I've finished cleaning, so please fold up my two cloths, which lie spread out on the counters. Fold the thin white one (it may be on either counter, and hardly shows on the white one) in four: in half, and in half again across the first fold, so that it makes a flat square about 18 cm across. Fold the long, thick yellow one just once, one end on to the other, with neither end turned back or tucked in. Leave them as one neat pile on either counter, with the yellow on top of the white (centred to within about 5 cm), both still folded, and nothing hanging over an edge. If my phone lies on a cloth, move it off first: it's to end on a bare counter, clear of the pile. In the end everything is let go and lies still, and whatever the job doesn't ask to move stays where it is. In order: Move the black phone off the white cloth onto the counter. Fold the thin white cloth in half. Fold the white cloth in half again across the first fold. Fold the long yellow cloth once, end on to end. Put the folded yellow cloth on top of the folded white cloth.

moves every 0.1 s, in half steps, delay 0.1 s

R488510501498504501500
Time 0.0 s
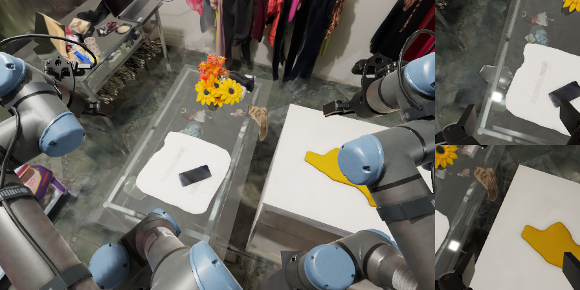C556 R590631368498587550600501502088 L411631369501588548600500498087

R478518502498506501500
R450540506495514504500
R433554507493520504500
R405576509488528508500
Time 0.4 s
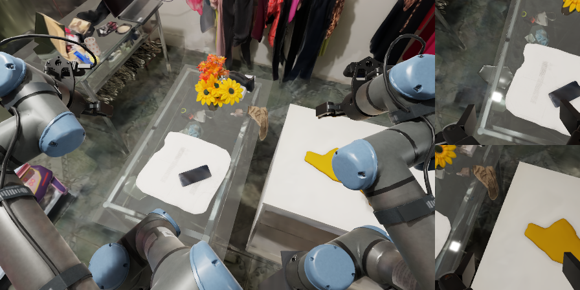C556 R583637369500588547600503494088 L411631369501588548600500498087

R393588512488530508500
R383596513486534508500
R383596513488534508500
R383594513486534508500
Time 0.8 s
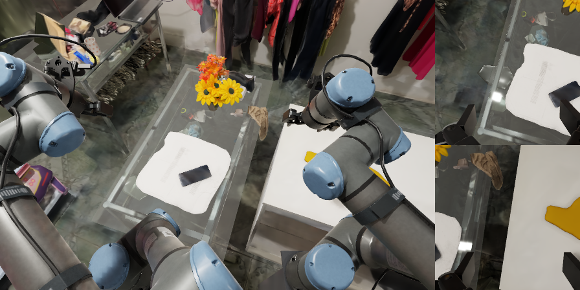C556 R563653371504592539596507474088 L411631369501588548600500498087

R383594513486534508500
R383594513486534508500
R382596511488534508500
R382596511488532508500
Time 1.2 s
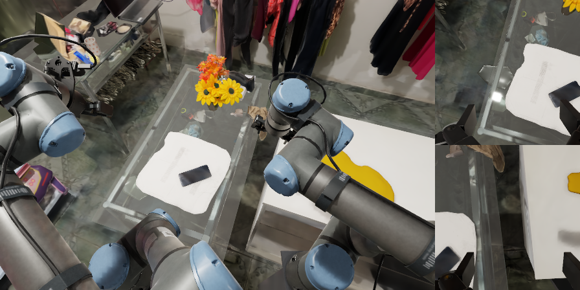C556 R542670374507595530588509453088 L411631369501588548600500498087

R382594511486534508500
R383594513486534508500
R381592513486534508500
R381594513488534508500
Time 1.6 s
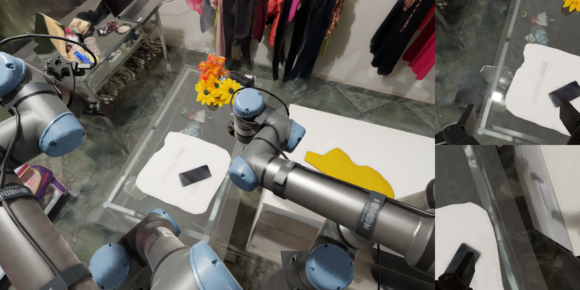C556 R521687376507598521576508435088 L411631369501588548600500498087

R381592511488534508500
R381594511488534510500
R381592511486532510500
R381594513486534508500
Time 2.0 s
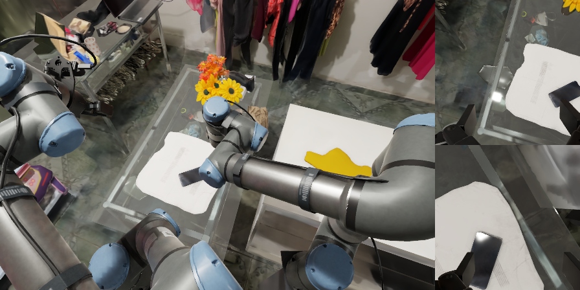C556 R500704378505599511560506420088 L411631369501588548600500498087

R381592513486534508500
R391596511488532508500
R401598510490528507500
R427604506493520504500
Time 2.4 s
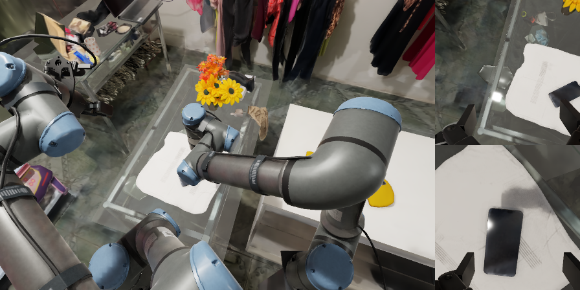C556 R480721380502600503542502409088 L411631369501588548600500498087

R445608505495514504500
R473602501497506503500
R488592501
R500564500
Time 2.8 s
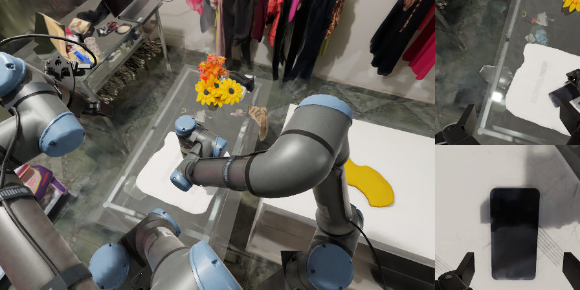C556 R473739381500600500537500407088 L411631369501588548600500498087

R502548499
R502522499
R500512500
hold
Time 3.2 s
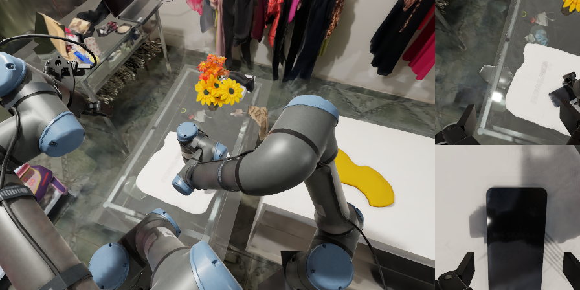C556 R473745381500600500537500407088 L411631369501588548600500498087

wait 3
R500502500
R500504500
R500506500
R500506500
R500506500
R500506500
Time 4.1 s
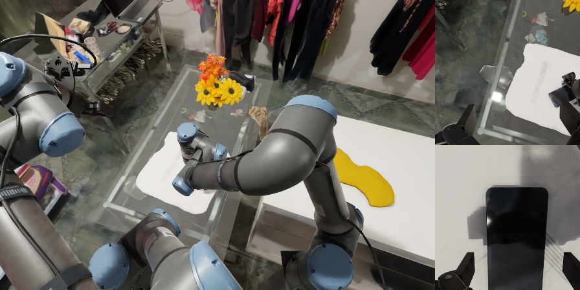C556 R473746381500600500537500407088 L411631369501588548600500498087

R500506500
R500506500
R500506500
R500506500
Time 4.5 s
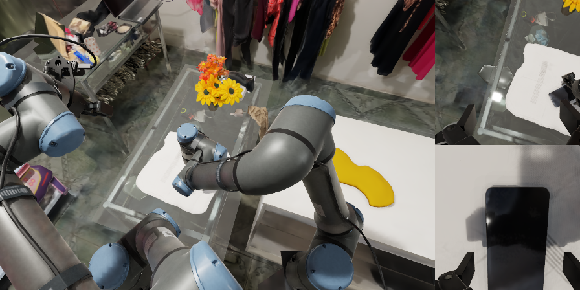C556 R473747381500600500537500407088 L411631369501588548600500498087

R502506499
R502506499
R502506499
R500508500
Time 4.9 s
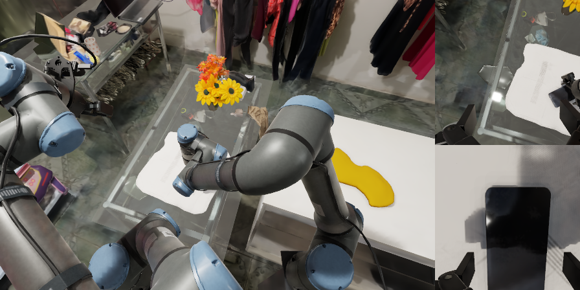C556 R473748381500600500537500407088 L411631369501588548600500498087

R500508500
R500506500
R500504500
R500506500
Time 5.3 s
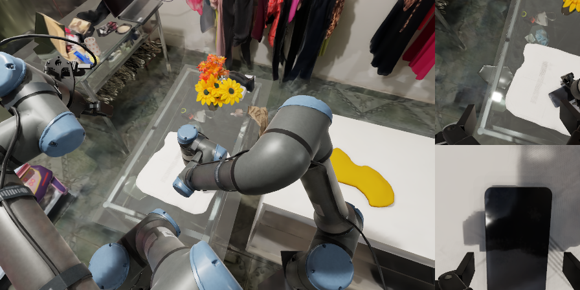C556 R473749381500600500537500407088 L411631369501588548600500498087

R500506500
R502506499
R502506499
R502506499
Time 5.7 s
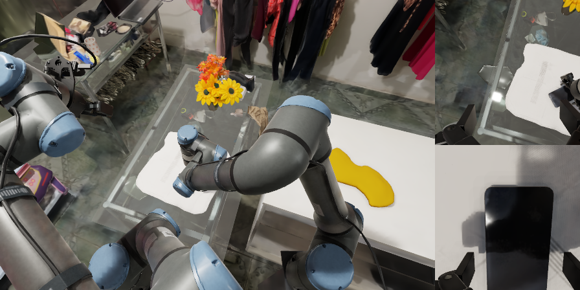C556 R472750381500600500537500407088 L411631369501588548600500498087

R500508500
R499506498
R500506500
R500504500
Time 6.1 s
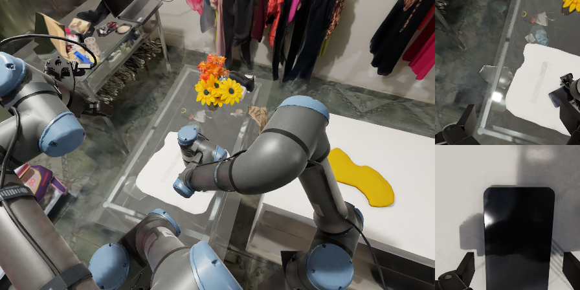C556 R472751381500600500537500407088 L411631369501588548600500498087

R500506500499502498500
R500506500
R500506500
R499506498
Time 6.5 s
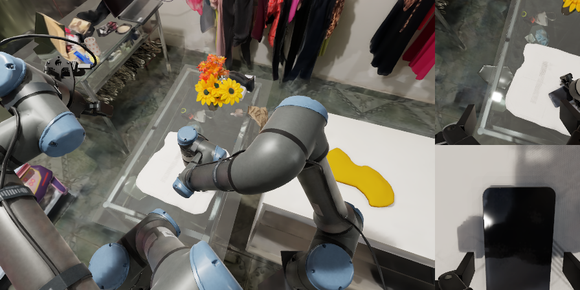C556 R473752381501600500536500407088 L411631369501588548600500498087

R499506498
R499506498
R502506499
R502508499
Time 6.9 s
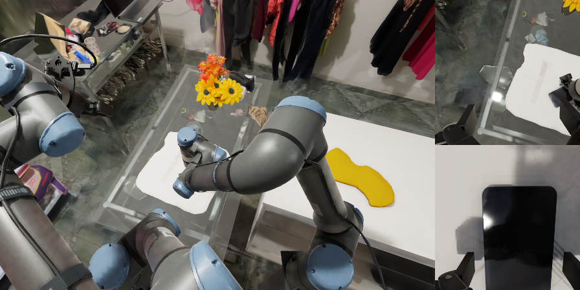C556 R472753381500600500536500407088 L411631369501588548600500498087

R502508499
R502508499
R502506499
R502506499
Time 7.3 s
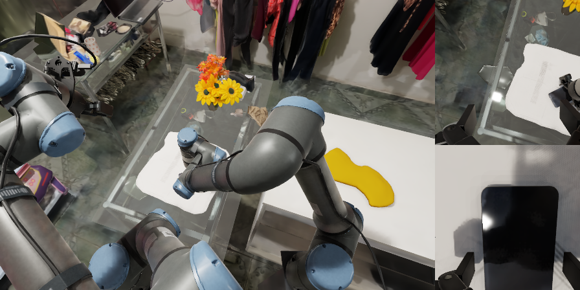C556 R472754381500600500536500407088 L411631369501588548600500498087

R502506499
R500506500
R500506500
R500506500
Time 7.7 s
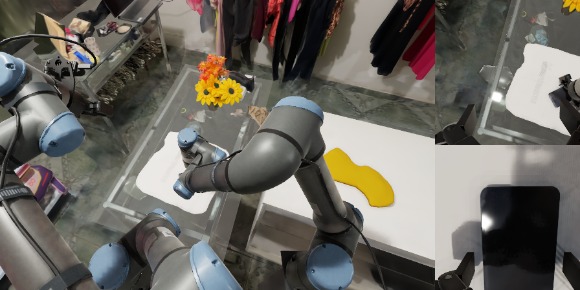C556 R472755381501600500536500407088 L411631369501588548600500498087

R500506500
R500506500
R500506500
R502506499
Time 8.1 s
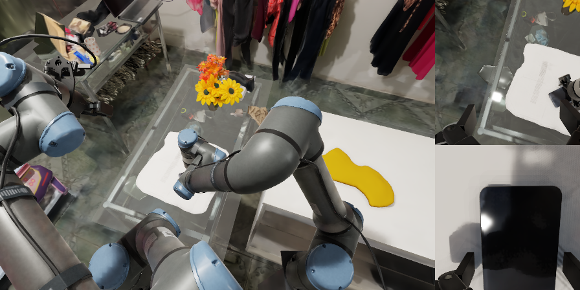C556 R472756381500600500536500407088 L411631369501588548600500498087

R502506499
R502506499
R500500500
hold
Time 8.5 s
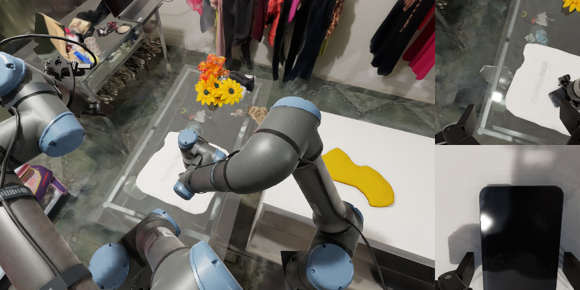C556 R472756381500600500536500407088 L411631369501588548600500498087

hold
hold
R500490500
R500484500
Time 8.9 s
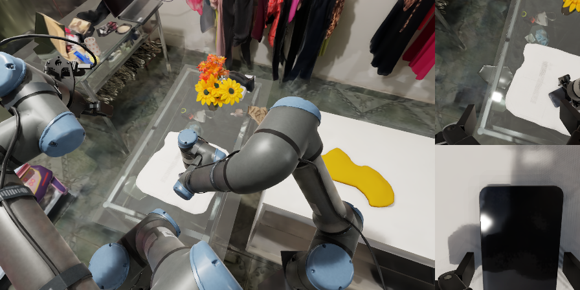C556 R472756381501600500536499407088 L411631369501588548600500498087

R500484500500500500460
R498490501501500502460
R498496501501500502460
R498496501501500502460
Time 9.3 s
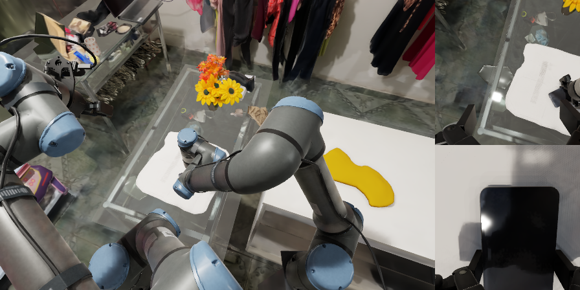C556 R472754381500600500536500407072 L411631369501588548600500498087

R500498500500500500460
R500498500500500500460
hold
hold
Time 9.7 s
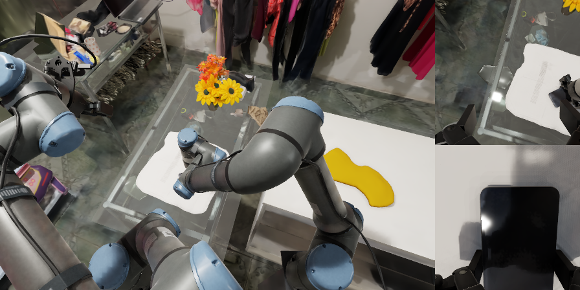C556 R472754381500600500536500407072 L411631369501588548600500498087

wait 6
R500492500
R500484500
R506466498
R512452499
R533430493 L511510501
R552420487 L521520502496502501500
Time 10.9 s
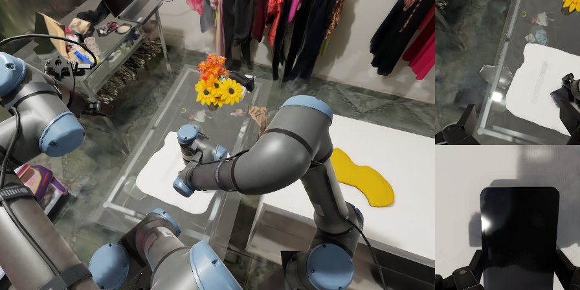C556 R474746381500600500536500407072 L411631370501588548600500498087

R584418480 L545546506492506502495
R603424475 L563562509490508503495
R625438471 L587586513488510501489
R628446467 L598596514486512502493
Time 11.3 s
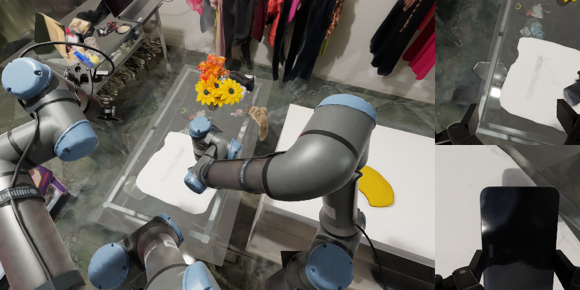C556 R491731376500600500536500407072 L422641371501590543600501494082

R634460468 L606604515484512502488
R636464467 L606606515485512504494
R640472466 L608604515485512504488
R642476466 L606606515485514504494
